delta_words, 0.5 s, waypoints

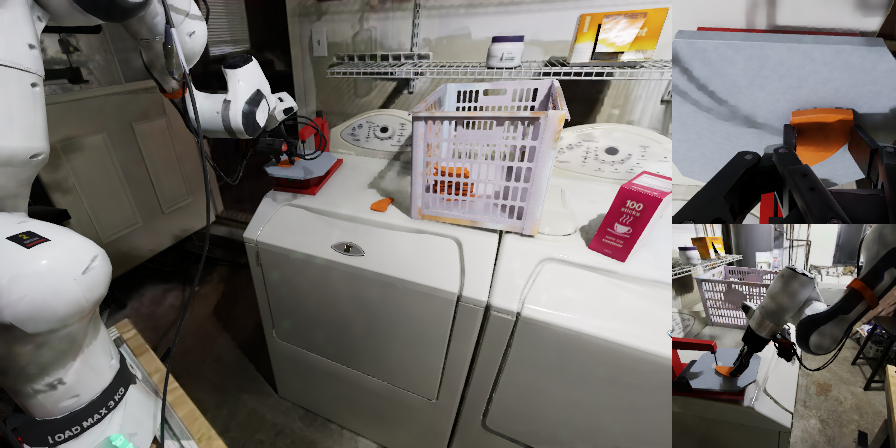R -169 354 960, 14 85 51, -96 -1 27, 44. Camera 449, -2 52 85, 100 4 0

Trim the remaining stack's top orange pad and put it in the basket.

R right 80 up 109 near 83 tipnear 10 ccw 8 tipright 5 close 39
